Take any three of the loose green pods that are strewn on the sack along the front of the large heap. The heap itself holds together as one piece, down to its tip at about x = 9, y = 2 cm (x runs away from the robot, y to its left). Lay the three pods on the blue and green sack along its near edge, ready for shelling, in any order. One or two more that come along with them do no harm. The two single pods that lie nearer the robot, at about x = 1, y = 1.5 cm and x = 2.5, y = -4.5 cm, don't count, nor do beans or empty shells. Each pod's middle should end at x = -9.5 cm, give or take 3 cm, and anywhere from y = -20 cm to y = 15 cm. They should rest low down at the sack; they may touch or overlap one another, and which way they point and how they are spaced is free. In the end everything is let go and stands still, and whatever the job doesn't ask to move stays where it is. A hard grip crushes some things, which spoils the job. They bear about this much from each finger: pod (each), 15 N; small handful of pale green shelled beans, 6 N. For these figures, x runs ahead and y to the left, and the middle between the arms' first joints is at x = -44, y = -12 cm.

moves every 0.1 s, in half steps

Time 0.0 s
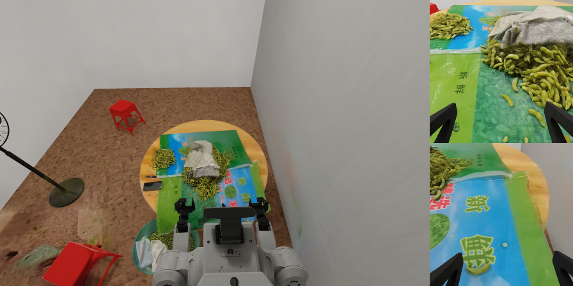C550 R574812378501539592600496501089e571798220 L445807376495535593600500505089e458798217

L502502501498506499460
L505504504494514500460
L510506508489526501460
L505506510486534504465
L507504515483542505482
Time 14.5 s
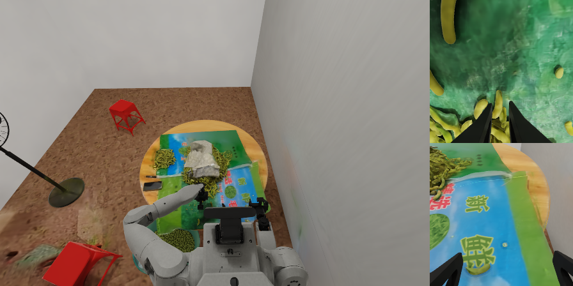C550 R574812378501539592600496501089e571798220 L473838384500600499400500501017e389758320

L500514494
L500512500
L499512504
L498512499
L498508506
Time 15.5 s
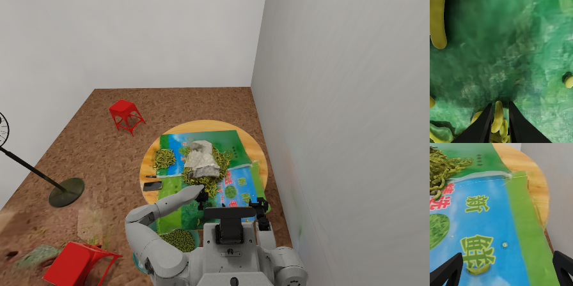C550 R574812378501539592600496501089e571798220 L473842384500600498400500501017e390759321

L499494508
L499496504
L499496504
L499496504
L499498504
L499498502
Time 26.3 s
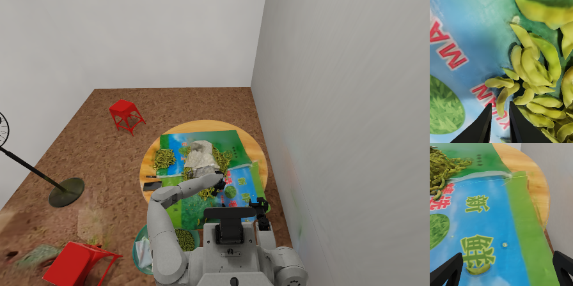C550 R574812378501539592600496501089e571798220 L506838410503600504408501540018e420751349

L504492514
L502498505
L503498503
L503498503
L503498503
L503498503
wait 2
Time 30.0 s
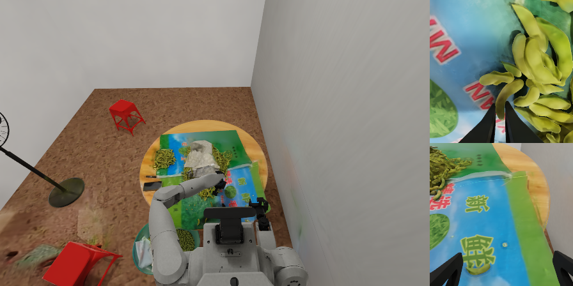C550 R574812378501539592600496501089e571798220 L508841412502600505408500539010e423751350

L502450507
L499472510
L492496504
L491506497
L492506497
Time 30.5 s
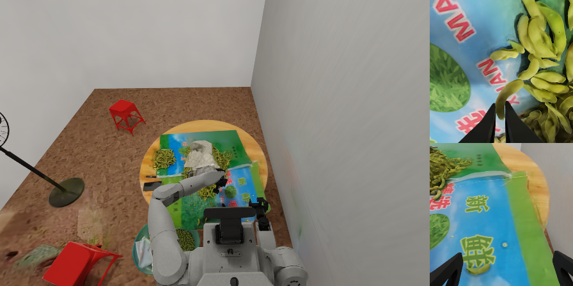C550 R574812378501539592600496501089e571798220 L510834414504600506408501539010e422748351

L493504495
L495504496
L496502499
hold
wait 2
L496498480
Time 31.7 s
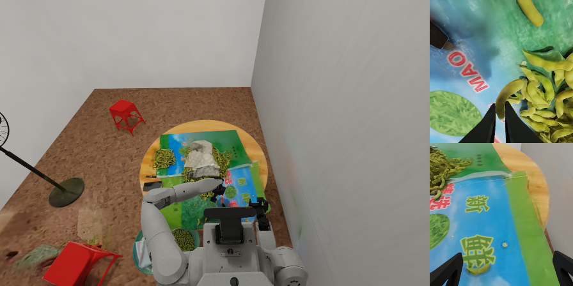C550 R574812378501539592600496501089e571798220 L504832393503600506408500540010e409749344

L467494368e427526436
L467500368e434536428
L469512362
L467518357
L472522385e455538427
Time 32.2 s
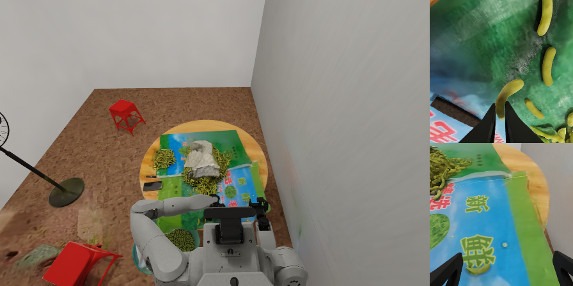C550 R574812378501539592600496501089e571798220 L497833361503600505408501540010e395754330

L478526410e467544429
L483540439e482544441
L489548452
L500534477
L499518502
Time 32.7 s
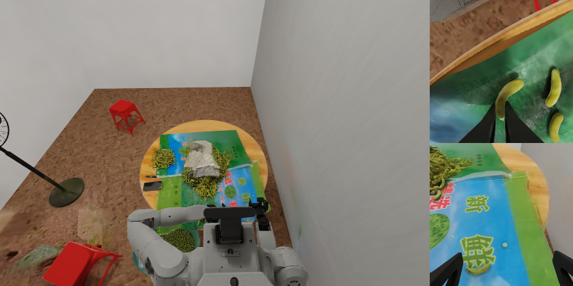C550 R574812378501539592600496501089e571798220 L494841349502600504408500540010e391762319

L501506511503498499511e504514489
L502500507501500498511e502512488
L503502499500500500507
L501504496
hold
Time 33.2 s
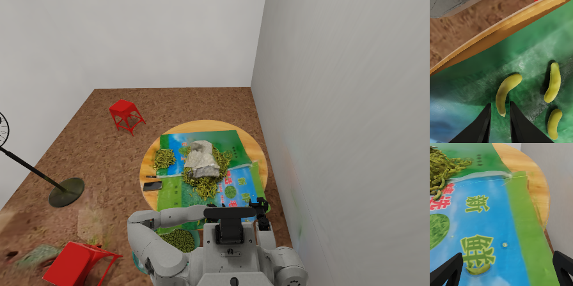C550 R574812378501539592600496501089e571798220 L494841351503600506408500539019e391763318

hold
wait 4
L500486500
L500474500
L499452502
L501432509
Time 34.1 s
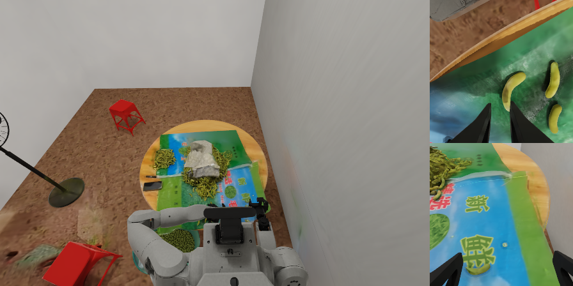C550 R574812378501539592600496501089e571798220 L495837349503600504408501540019e391762319

L503416527
L507410534
L513422536
L513436536
L509460524
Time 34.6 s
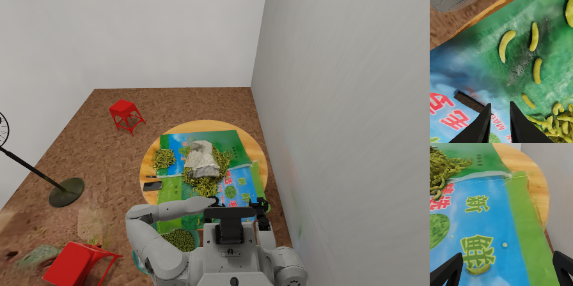C550 R574812378501539592600496501089e571798220 L497819356503600505408500539019e391756325

L507472515
L503486510
L501492504e499486510
L501494503e499488508
L501494504
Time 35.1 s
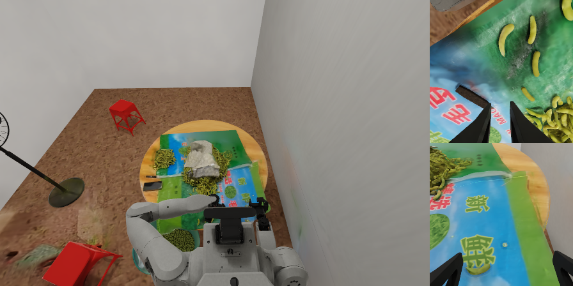C550 R574812378501539592600496501089e571798220 L497817357502600506408500540019e391754327

L499496502
L499498502
hold
hold
hold
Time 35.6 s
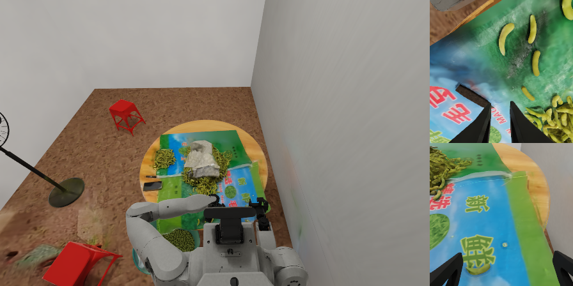C550 R574812378501539592600496501089e571798220 L497817357502600506408500540019e391753327

hold
hold
hold
hold
hold
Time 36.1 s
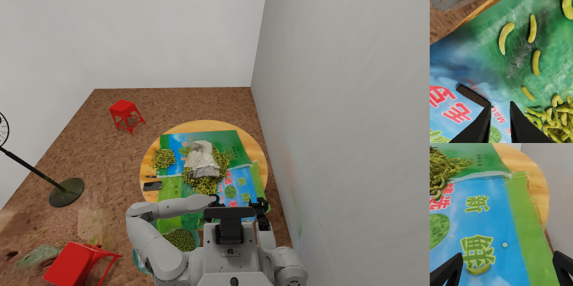C550 R574812378501539592600496501089e571798220 L497817357503600506408500540019e391753327

hold
hold
hold
hold
hold
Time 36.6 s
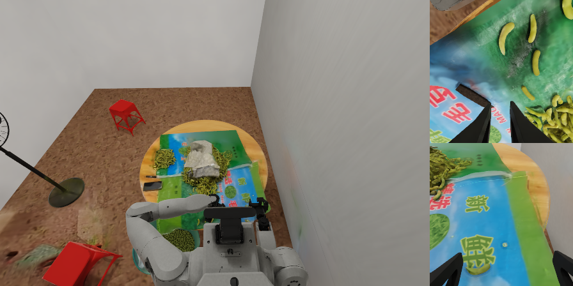C550 R574812378501539592600496501089e571798220 L497817357503600506408500540019e391753327

done
